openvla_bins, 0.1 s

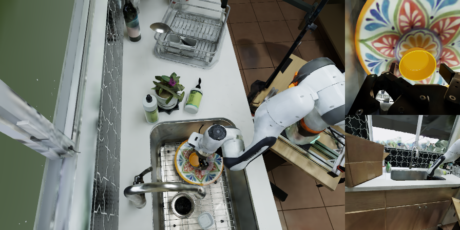R 129 231 1170, -14 47 87, 25 87 -43, 88. Camera 1219, 0 -45 -89

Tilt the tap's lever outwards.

124 121 108 126 124 129 255
